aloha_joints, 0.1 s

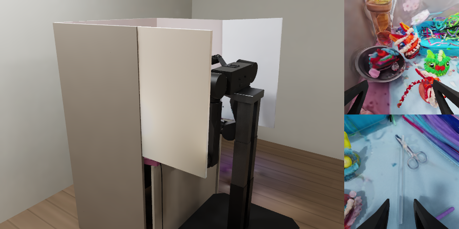R joints -5 -16 25 -95 35 -55 76, 392 -90 51, 54 -36 -76, -56 -83 -1, 35. L joints -1 -5 1 113 6 0 -44, 444 222 119, 92 -2 -38, -2 -100 1, 99. Camera -660 1460 798, 55 -76 -34, -81 -58 0
[-0.025, -0.086, 0.022, 1.964, 0.103, 0.004, -0.762, 0.99, -0.083, -0.282, 0.444, -1.651, 0.616, -0.957, 1.331, 0.35]

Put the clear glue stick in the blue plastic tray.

[-0.025, -0.086, 0.022, 1.964, 0.103, 0.004, -0.762, 0.99, -0.097, -0.299, 0.433, -1.612, 0.627, -0.972, 1.333, 0.36]
